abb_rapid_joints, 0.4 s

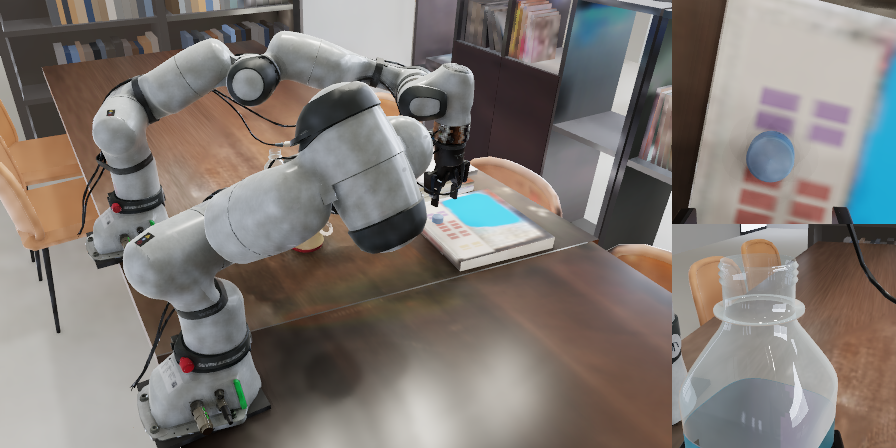R joints -71 55 90 -158 49 154 -133, 281 61 202, -25 93 -26, 97 26 0, 59. L joints -21 60 -12 -50 11 110 -128, 706 -60 102, 1 0 -100, 99 11 1, 66. Camera -182 -1075 838, 41 75 -52, 88 -48 0
T_ROB_R: MoveAbsJ [-70.7,54.9,90.0,-157.9,48.7,153.7,-133.2], vmax, fine, tool0;
T_ROB_R: g_MoveTo 58.6;
T_ROB_L: MoveAbsJ [-21.4,60.4,-12.3,-49.8,11.1,109.7,-127.6], vmax, fine, tool0;
T_ROB_L: g_MoveTo 66.5;

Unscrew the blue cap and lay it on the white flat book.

T_ROB_R: MoveAbsJ [-70.7,54.3,90.2,-157.9,48.8,153.6,-133.2], vmax, fine, tool0;
T_ROB_R: g_MoveTo 20.0;
T_ROB_L: MoveAbsJ [-21.0,59.0,-12.4,-52.2,10.6,110.3,-127.7], vmax, fine, tool0;
T_ROB_L: g_MoveTo 65.6;
